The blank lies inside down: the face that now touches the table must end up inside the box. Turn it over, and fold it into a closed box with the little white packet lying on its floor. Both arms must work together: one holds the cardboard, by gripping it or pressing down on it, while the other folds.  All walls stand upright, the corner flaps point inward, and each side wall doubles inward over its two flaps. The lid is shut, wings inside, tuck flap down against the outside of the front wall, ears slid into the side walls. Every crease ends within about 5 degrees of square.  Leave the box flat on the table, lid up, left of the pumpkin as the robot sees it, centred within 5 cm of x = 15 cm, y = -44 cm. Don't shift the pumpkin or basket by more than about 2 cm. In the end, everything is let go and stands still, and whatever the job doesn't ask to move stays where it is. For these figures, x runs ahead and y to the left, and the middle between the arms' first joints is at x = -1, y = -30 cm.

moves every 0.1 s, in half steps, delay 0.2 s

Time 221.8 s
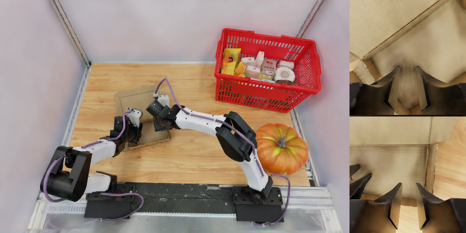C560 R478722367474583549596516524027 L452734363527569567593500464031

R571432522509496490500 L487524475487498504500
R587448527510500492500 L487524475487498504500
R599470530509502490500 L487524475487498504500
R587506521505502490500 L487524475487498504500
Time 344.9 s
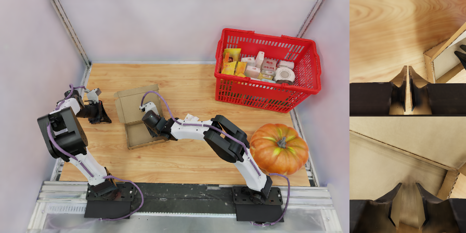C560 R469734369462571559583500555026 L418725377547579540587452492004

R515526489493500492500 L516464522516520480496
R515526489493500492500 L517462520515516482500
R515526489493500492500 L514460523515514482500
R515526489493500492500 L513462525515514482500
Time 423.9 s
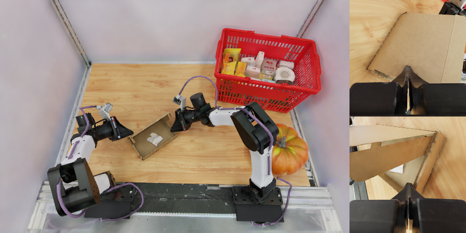C560 R491727363413548501536562570000 L449712355570546555565427478000

R510510509501504496500
R509510508501504496500
R509510508501504496500
R510510509501504496500
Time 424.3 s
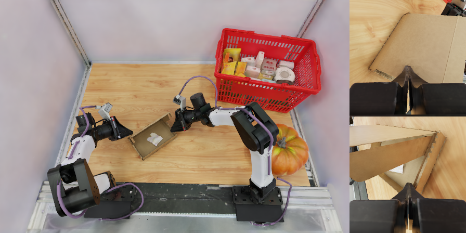C560 R491727363413548501536562570000 L449712355569546556566428478000

R510510509501504496500
R510510509501504496500 L505504490504512507500
R509510508501504496500 L511510482509524514500
R514514504497504492500 L515512476510530516500
R516518499495504491500 L518512477510532518500
R520500497496500493500 L513508483512530517500
R526482495497498492500 L509506489514530516500
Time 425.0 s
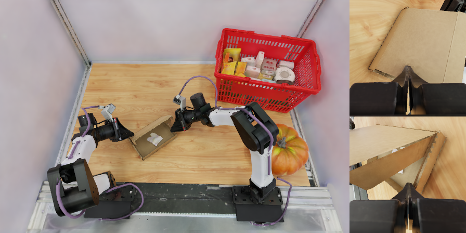C560 R491727363413548501536562570000 L451714352572548550567433469000

R541470509500504494500 L506504492519530519500
R558458523503508495500 L504504492523530520500
R565450524503520497500 L505502490529534522500
R566446520506528500500 L504502492531534523500
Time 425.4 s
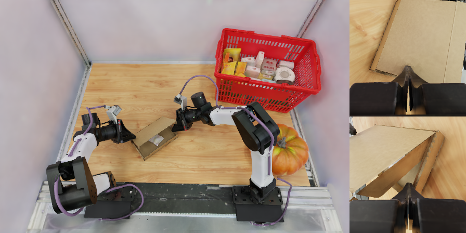C560 R495727364414551502539563567000 L453715350575550544566440455000

R558444489506538500500 L504502492536538526500
R550442468506544500500 L504502492541542528500
R529438454508550504500 L506502494550548530500
R507426459513552508500 L509504495555554530500
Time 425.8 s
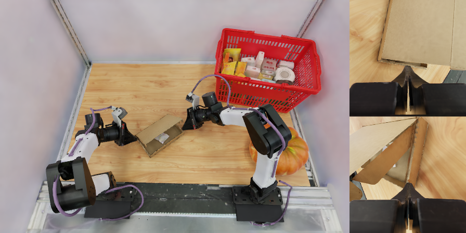C560 R509729363422561516558560556000 L454717348576552539563455436000

R478424453517550513500 L510508492558556529500
R461428441515548514500 L511514488560556526500
R447430444517542518500 L509518484559554524500
R441430450517540520500 L509524478558554523500
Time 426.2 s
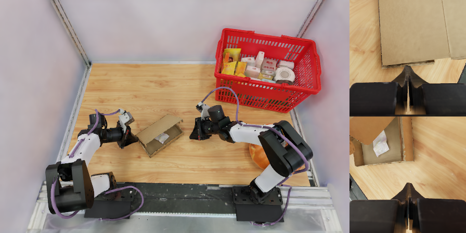C560 R513727351433566534574554541000 L456718348579552533548483414000

R429434465516532522500 L511528475553550520500
R421442472514528523500 L509526478552548516500
R418446475510518524500 L509524478546544512500
R416450476508510523500 L509520482544540511500
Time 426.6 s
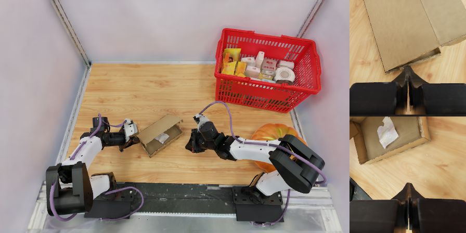C560 R507726340440566545580551533000 L457722345580553528527510404000

R429448490508506523500 L509516484532532506500
R440440503509504527500 L509514484522526503500
R447430512510502528500 L508508487512518498500
R449428511510500528500 L509504489507512496500
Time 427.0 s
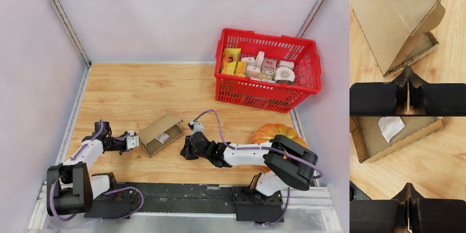C560 R503729336444568547583548529000 L457726343580554525511528405000

R448430509508496529500 L509502489503508495500
R448430507508496529500 L509498489500506494500
R451434504507494527500 L509498489497504492500
R462446500505494521500 L509496489497504492500
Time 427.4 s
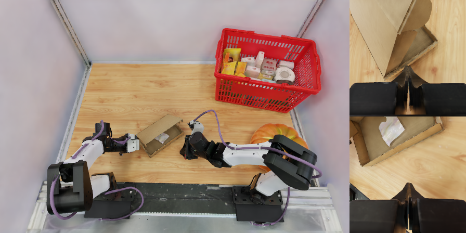C560 R501727337443565550582550528000 L457726343580554524507532405000

R477464495503494516500 L507498489496504493500
R490482495501496508500 L507498489496502493500
R499498496 L504500492494502496500
R503508497 L503500495
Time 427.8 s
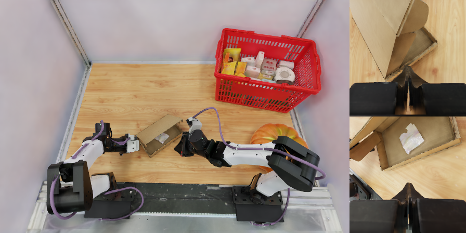C560 R496719338435557550575558531000 L458726343582553523506533406000

R505510496
R506510498
R506510500
R506510498 L497498503
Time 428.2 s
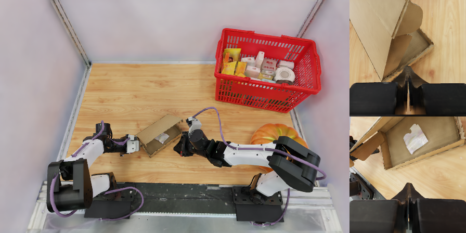C560 R496719338435557550575558532000 L459726342583552521505531405000

R506510498 L497498503
R506508500 L499498503
R506508500 L499498504
R506508498 L499496504
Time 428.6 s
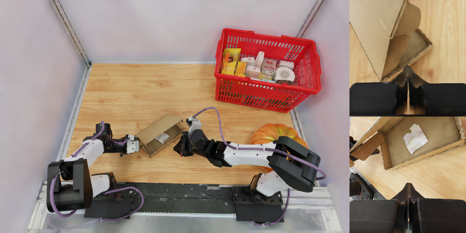C560 R496719338435557550575558532000 L459726341583552521505530405000

R506508498 L497496505
R506508498 L496494487494502500500
R506508500 L492490469487504498500
R504508499 L483478470480502498500
R504508499 L480468473478498497500
R509508497 L483456482477498495500
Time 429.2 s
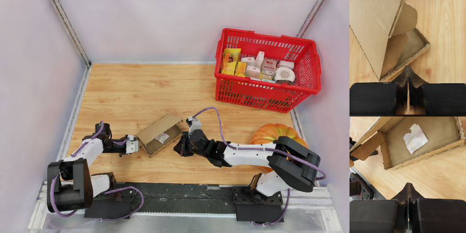C560 R496719338435557550575558532000 L457725340583553519505527404000

R514508497 L487448487477498495500
R518506496 L487440506479494494500
R516500499 L487434523482490496500
R511492502 L491454518486492496500
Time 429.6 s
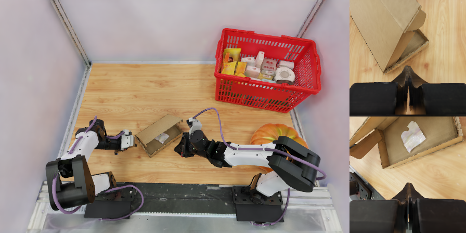C560 R497721337436559549576557531000 L454718341583554517507519402000

R509486503 L505460528489492498500
R511486502 L518464534491492499500
R515490501 L536470538495494497500
R518492502 L552476542500498500500
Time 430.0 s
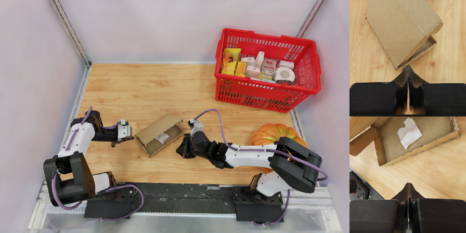C560 R499721336436559549576557531000 L453710346582554518510517402000

R512492504 L551496527498500501500
R506490504 L548504522500500500500
R504488505 L529512516
R501490504 L515520508506494504500
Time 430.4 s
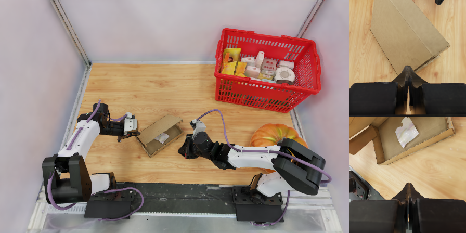C560 R501722336436559549576557530000 L462707350584552514507516402000

R501490504 L511532496508496506500
R502490506 L511534490513500508500
R502490506 L513536489518504509500
R501492504 L512538492520504510500
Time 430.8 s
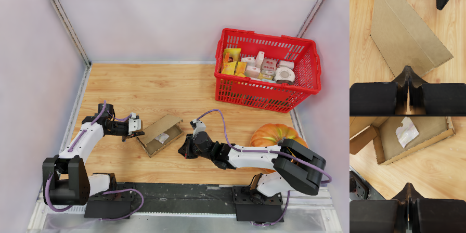C560 R501721336436559549576557531000 L465710349585551515506518402000

L509544490522504509500
L509546490522506509500
L508548491522506509500
L506548494522506509500
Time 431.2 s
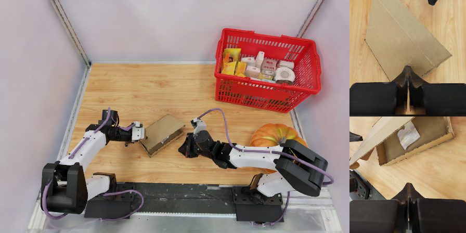C560 R501720336435558549575558532000 L468715345585551515501526404000

L504538499518504511500
L501532502518502509500
L499528504518502509500
L497530503516502509500
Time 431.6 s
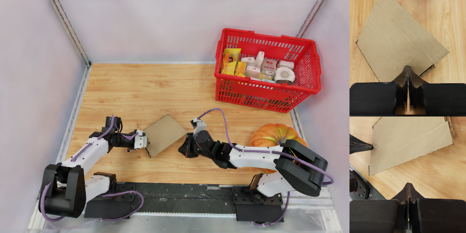C560 R501720336435558549575558532000 L469720343585551514497531405000

L496530501513502508500
L496526501513502508500
L496530499511502509500
L497530497507502508500
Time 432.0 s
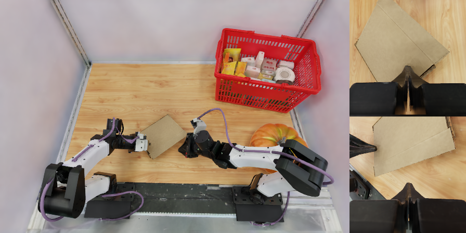C560 R501720336435558549575558532000 L469722342585551515496535406000

L496532495505500509500
L495528497505500509500
L495522497505498509500
L494518502505498509500
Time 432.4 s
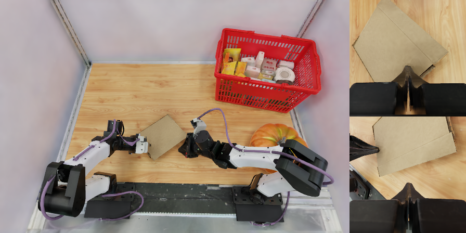C560 R501720336435558549575558532000 L470724341585551514494536407000

L494516502504498507500
L494516502504498507500
L494516502504498507500
L494514502503498508500
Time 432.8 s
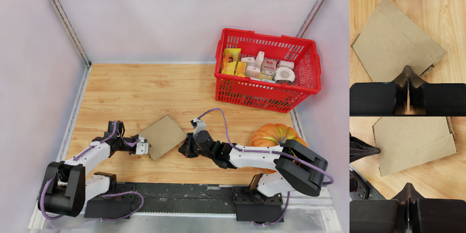C560 R501720336435558549575558532000 L470725341585551514494536407000

L496510501
L497504503
hold
hold
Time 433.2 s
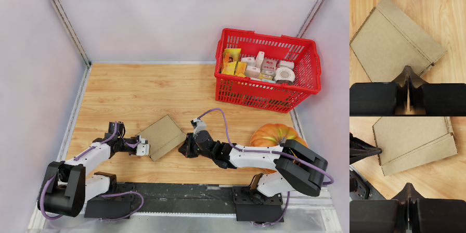C560 R501720336435558549575558532000 L469726341583554516493537407000

hold
R482498521503500503500 L497506499
R465496539504498507500 L497510499502500499500
R461494541504498507500 L497510499
R455492547507498508500 L497512497
R452484546510498511500 L494516494
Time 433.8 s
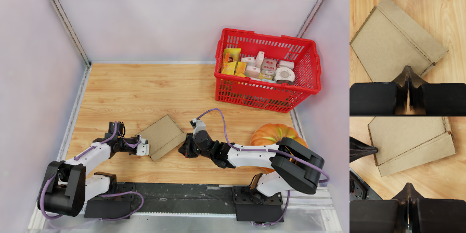C560 R501725338437561548578556529000 L469726342583553516493539408000

R454490545510498511500 L493518492494498502500
R464488537508498510500 L492518490492498503500
R470488529508498510500 L492518488492498503500
R470484523508498510500 L490516489492498503500
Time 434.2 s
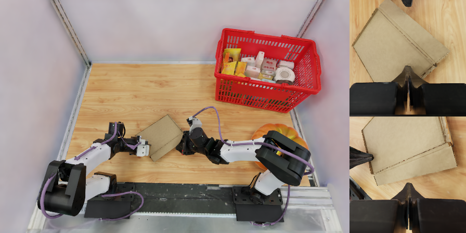C560 R498728342438562548578556529000 L470726342584552516493541409000

R471486520508498510500 L490518489491496503500
R475486519507498508500 L491518486491498503500
R475484519507498508500 L491518486491496503500
R477484518507498508500 L492516488491498503500
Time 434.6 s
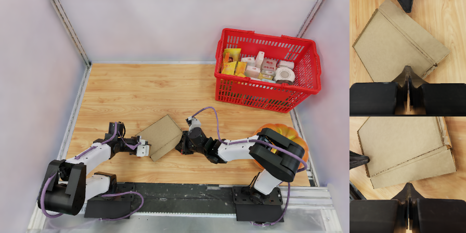C560 R497730343438561548578556529000 L470726342584552516492541409000

R478490516506498506500 L492516488491496503500
R480494515506498506500 L491516486491496503500
R480490515506498506500 L492514488491496503500
R482486515506498506500 L492516488491496503500
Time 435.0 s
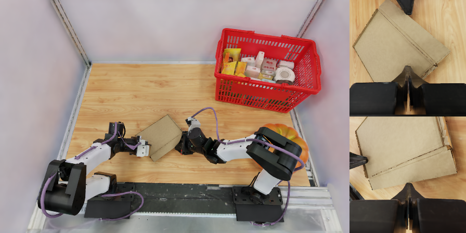C560 R497731343438562548578556529000 L470726342584552516492542409000

R482484515506498506500 L491516486491496503500
R482482515506498506500 L491516486491496503500
R482482515506498506500 L491518486491496503500
R484482514506498506500 L491518486491496503500
R484482514506498506500 L491516486491496503500
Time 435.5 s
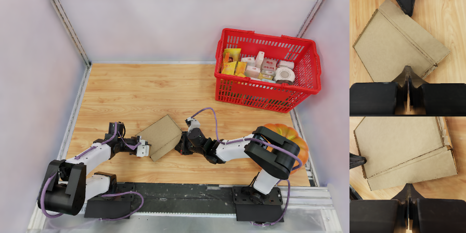C560 R497732343438561548578556529000 L470726342584552516492542410000

R485484511506498506500 L491516486489496504500
R485482511504498507500 L491518486489496504500
R487482511504500507500 L491516486489496504500
R487480511504500507500 L491516486489496504500
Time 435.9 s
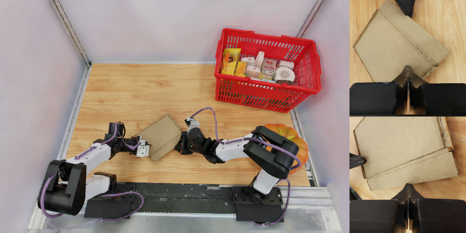C560 R496732343437561548578555530000 L470726342584551516492542410000

R488482508504500507500 L491516486489498504500
R494490502 L493516485491498503500
R508508493 L494514487491498503500
R515518489494500494500 L494512487492498503500
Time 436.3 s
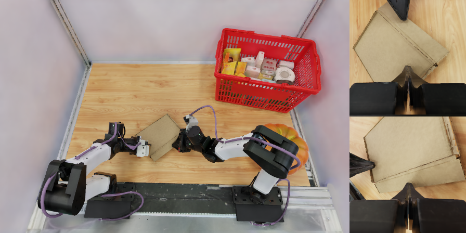C560 R493727346434555551574559533000 L470726343584551517492543410000

R515520489493500492500 L494512487491498503500
R515520489493500492500 L494512487491498503500
R515520489494500494500 L496510489492498503500
R514516491496500495500 L496510489492498503500
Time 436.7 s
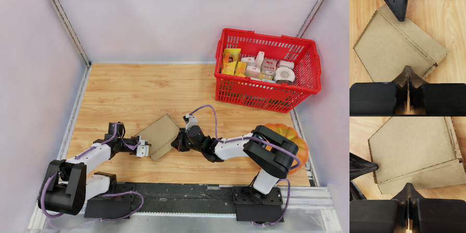C560 R493728346434556550574559533000 L470726343584551517492542410000

R510512492 L496510489492498503500
R507508496 L496510489492498503500
L496510489492498503500
L496510489492498503500
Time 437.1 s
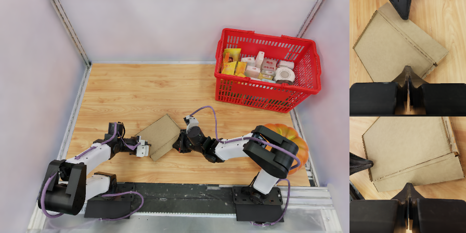C560 R495730345435558549575557532000 L470726343584551517492542410000

L496512489492498503500
R500488500 L500494494491498503500
R499476498 L504474499492498503500
R500476500 L496478514487484504500
R499476503501502502500 L487484532484468508500
R492486503 L513476552487464506500
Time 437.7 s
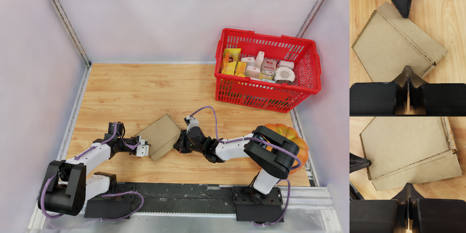C560 R495729344435559549576557532000 L469726342583554516493538408000

R488492502 L542466568490464508500
R484490503 L552462571498470507500
R479490505 L572464575505480503500
R475488506 L584466573508488497500
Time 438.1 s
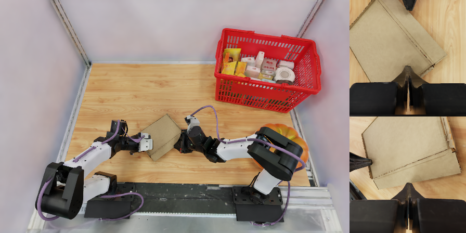C560 R496729344436559549576557531000 L471727343576562519503526403000

R473488507 L589466569511494494500
R473488507 L572474558516496490500
R500500500500500500500 L500500500500500500500
R500500500 L500500500500500500500
